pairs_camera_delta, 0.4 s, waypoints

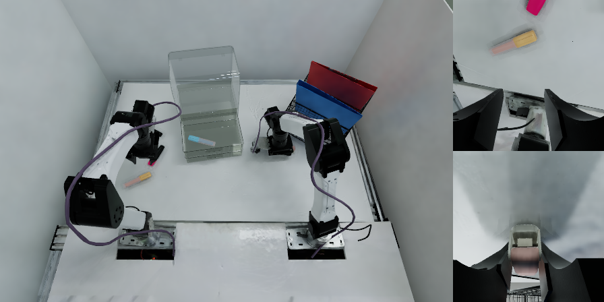R 264 -1 1088, 15 45 88, -10 -88 47, 26. L -301 32 905, -21 31 93, 98 6 20, 47. Camera 965, 0 -48 -88

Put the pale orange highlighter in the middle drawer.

R: rotation rx=+0.0 ry=+0.0 rz=+0.1 grip=-11 | L: position x=-29 y=+14 z=+9 rotation rx=-6.3 ry=+15.9 rz=+28.1 grip=+6
